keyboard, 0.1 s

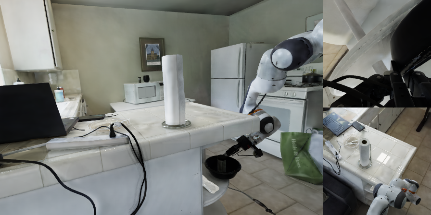R 316 487 913, -83 56 0, -34 -51 -79, 11. Camera 539, -1 19 98, 100 7 0

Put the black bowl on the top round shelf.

> a4 f2 s1 x11
